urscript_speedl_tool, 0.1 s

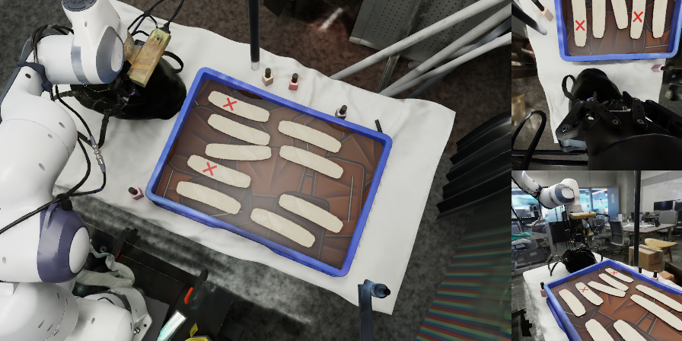R -302 1063 480, 8 100 -5, -40 -1 -92, 62. Camera 1272, 0 97 22, 100 0 0

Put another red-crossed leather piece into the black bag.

speedl(in_tool([0.121, 0.080, 0.024, 0.00, 0.21, 0.00]), a=5)
rq_move(72)
